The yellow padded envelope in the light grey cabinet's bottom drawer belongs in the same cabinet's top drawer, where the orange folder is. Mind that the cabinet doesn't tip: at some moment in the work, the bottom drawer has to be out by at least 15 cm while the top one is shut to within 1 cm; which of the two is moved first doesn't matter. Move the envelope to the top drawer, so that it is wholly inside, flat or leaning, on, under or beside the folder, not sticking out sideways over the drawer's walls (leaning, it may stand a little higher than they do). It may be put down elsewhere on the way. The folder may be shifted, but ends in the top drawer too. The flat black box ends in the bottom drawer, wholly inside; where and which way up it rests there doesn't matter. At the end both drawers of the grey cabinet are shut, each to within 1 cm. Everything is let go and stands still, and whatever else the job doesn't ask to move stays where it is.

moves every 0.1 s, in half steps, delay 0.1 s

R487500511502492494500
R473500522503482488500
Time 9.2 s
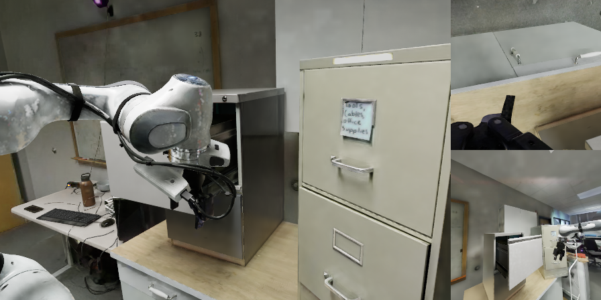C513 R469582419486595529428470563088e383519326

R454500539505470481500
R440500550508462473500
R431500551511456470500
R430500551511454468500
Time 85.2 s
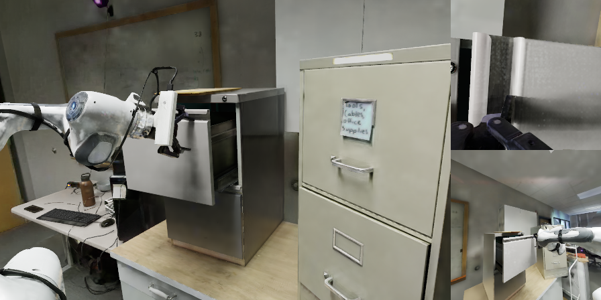C513 R471540473562535570484593467088e350529353

R453604416487496515500
R449604409489496516500
R444606403489496518500e419634448
R452606418491496518500e430622460
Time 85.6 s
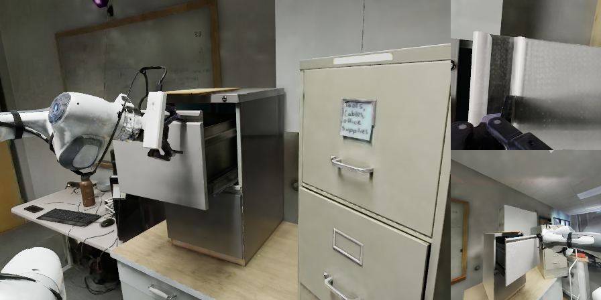C513 R467539465563535569485593467088e341539350

R459606430491496518500
R459606430491496518500
R459606430491496518500
R459606430490494520500e457614461
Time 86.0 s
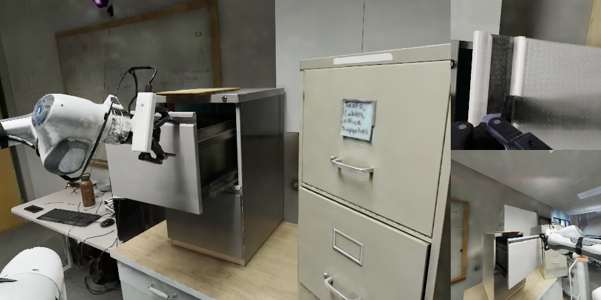C513 R463539458564535569485593467088e334550348

R461606433490494520500e463610462
R464606438490494520500
R466606443490494520500
R471606448490494520500
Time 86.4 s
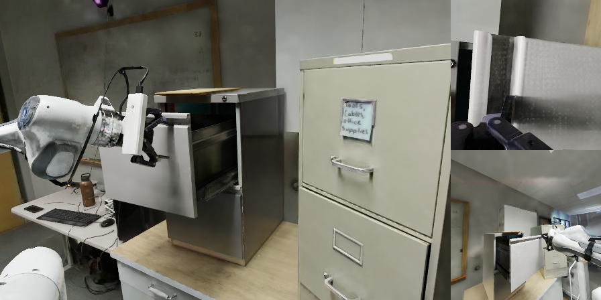C513 R460539453564534569485593467088e329560347

R472606453490492522500
R473606455490492522500
R475606458492490523500
R476606460492490523500
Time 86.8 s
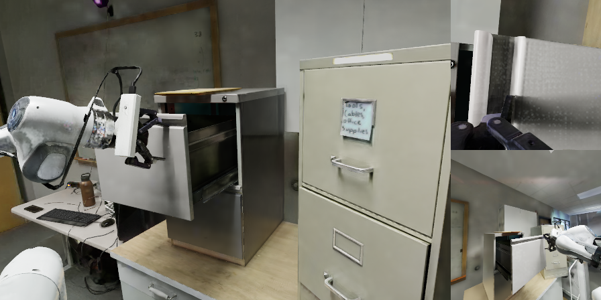C513 R458539449565534568485593467088e327566346

R479606465492490523500e497554458
R483606470492490523500e499546460
R484606475492490523500
R486606477492490523500
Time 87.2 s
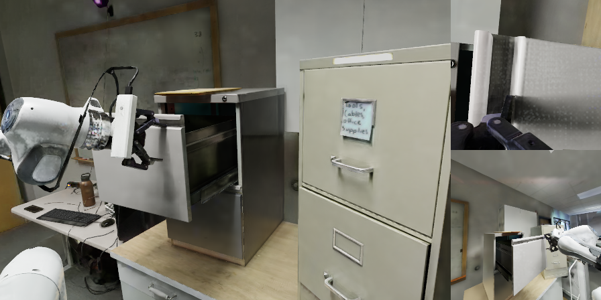C513 R456539447565534568486593467088e327569346

R487606480492490523500
R487606480491490524500
R487606480491490524500
R487606480491490524500
R488594482492490523500
R488582482492490523500
R490570483492490523500
R490558485492492523500
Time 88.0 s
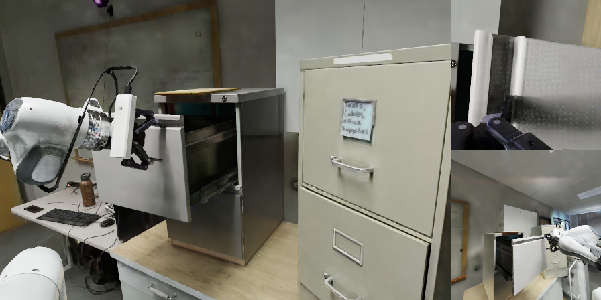C513 R456539447565534568486593467088e326570346

R492546485494492521500
R493534488495492519500
R494522490497492518500
R496510491500494516500
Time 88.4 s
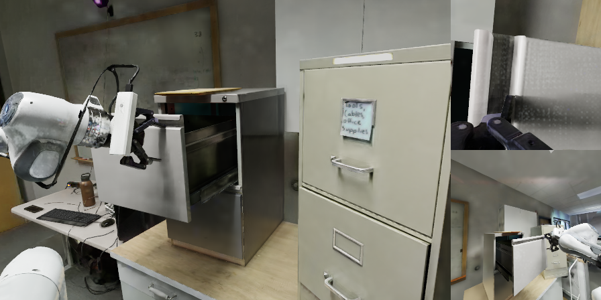C513 R456539447564537568484592464088e326569346

R498498493502494515500
R500486492504496516500
R493478473502496515500
R484474454500498516500
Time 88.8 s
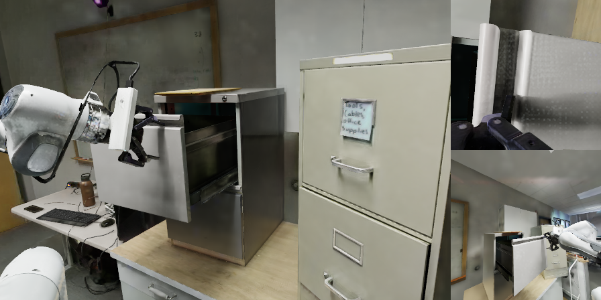C513 R455538447562540567483591461088e327568347

R475452447498502514500
R469434448497508512500e496508507
R466408459496518505500
R466388467496526501500
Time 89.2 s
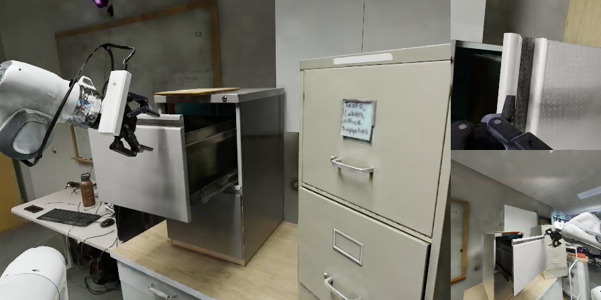C513 R452530442563545564480588457087e327567349

R474384482496528499500
R484386491496528499500e504466568
R495394503496526499500e513448564
R502402515498524501500
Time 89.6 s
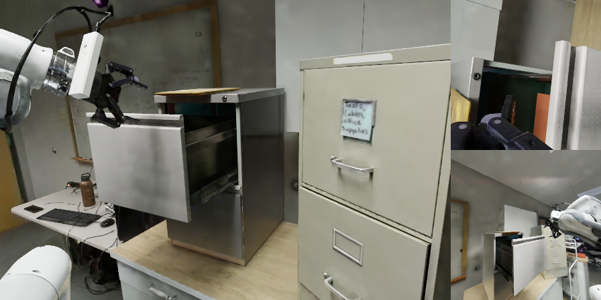C513 R448511440574542552480588456087e326566359

R504410530498518506500
R505414541498516508500
R504440559501506511500
R504466574504496514500
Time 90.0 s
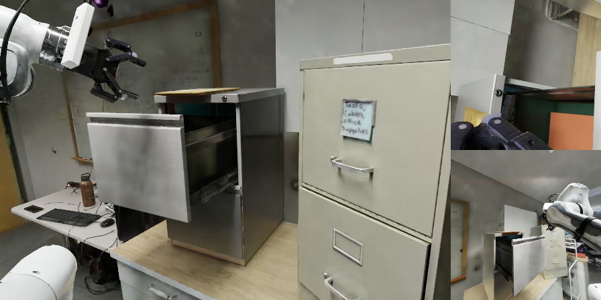C513 R448497446581540542479587456087e329558369

R501488584508490517500e533436507
R496498559508488517500
R492500564510484515500
R492498573512482516500
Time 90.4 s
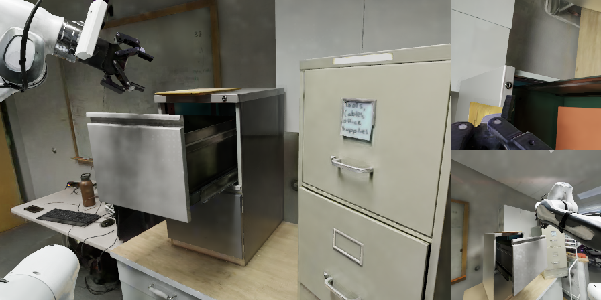C513 R450494458580543542477586454087e333550374

R492502587514480516500
R491502570513484514500
R493504571513484514500
R493506577515484513500
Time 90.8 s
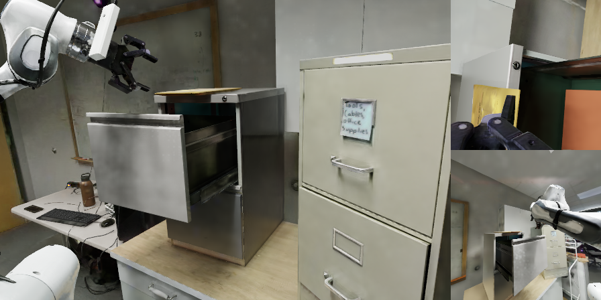C513 R450495469575546548477586454087e336545375

R492508587515482513500
R494506567513486512500
R496510567513486512500
R494514571516486511500
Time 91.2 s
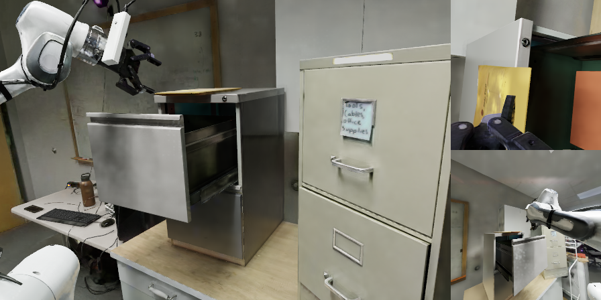C513 R450497481570546554478587455087e339541376

R493520583518484511500
R494518565514486510500
R497518563514488508500
R496514559514488508500
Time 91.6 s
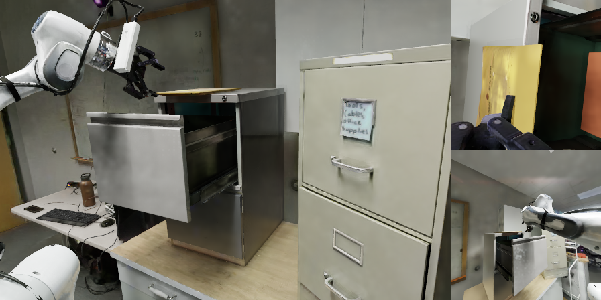C513 R450501493566545561479588457087e342538378

R496514559514488508500
R496514553512488508500
R497510541510490507500
R497506532509490507500
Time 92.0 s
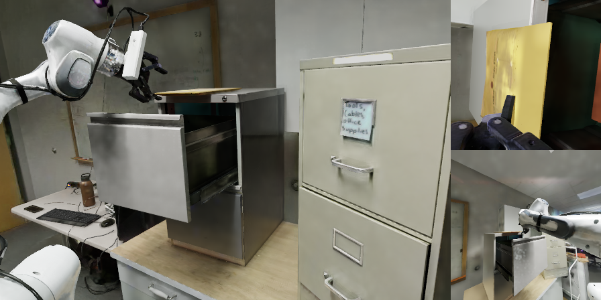C513 R450503502562543565479589460087e345536380

R497504526509492507500
R496504522507492506500
R496504520507492504500
R497504518507492504500
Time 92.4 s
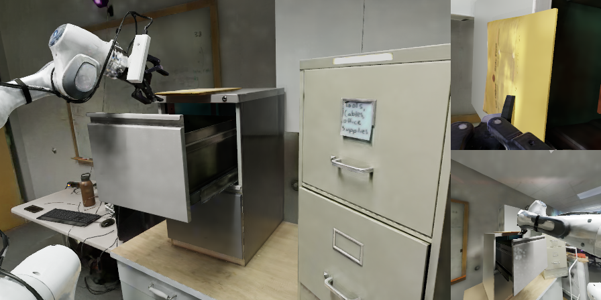C513 R449505506560543568479590462087e346534381

R498504516505494504500
R498504516505494504500
R499502510505494504500
R498500506505496504500
